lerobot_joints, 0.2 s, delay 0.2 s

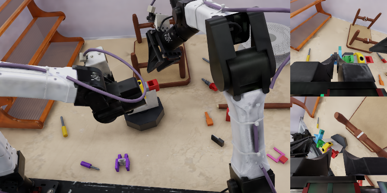R joints 20 112 95 -45 -41 -8, 368 -49 154, 8 74 -67, 66 -54 -52, 39. L joints -67 97 68 -55 -74 -85, 265 82 165, 88 36 -29, 39 -92 3, 10. Camera -250 -196 701, 65 21 -73, 14 -98 -16
{"right_j1.pos": 20.3, "right_j2.pos": 112.2, "right_j3.pos": 94.8, "right_j4.pos": -45.2, "right_j5.pos": -41.4, "right_j6.pos": -8.2, "right_grip.pos": 44, "left_j1.pos": -66.6, "left_j2.pos": 97.1, "left_j3.pos": 68.2, "left_j4.pos": -54.5, "left_j5.pos": -73.8, "left_j6.pos": -85.3, "left_grip.pos": 11}

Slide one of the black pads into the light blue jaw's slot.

{"right_j1.pos": 20.3, "right_j2.pos": 112.2, "right_j3.pos": 94.8, "right_j4.pos": -45.2, "right_j5.pos": -41.4, "right_j6.pos": -8.2, "right_grip.pos": 44, "left_j1.pos": -67.0, "left_j2.pos": 99.0, "left_j3.pos": 68.8, "left_j4.pos": -55.9, "left_j5.pos": -73.7, "left_j6.pos": -88.0, "left_grip.pos": 0}
